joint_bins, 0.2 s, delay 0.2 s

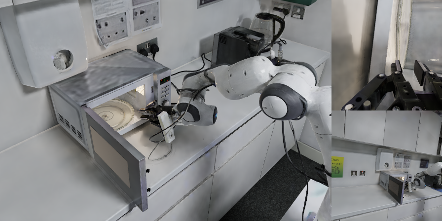R joints 9 33 -5 -99 149 150 -65, 814 87 81, 91 31 -28, 27 10 96, 27. Camera -11 796 879, 56 -58 -58, -72 -69 0

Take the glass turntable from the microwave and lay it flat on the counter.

129 134 128 135 129 130 128 80
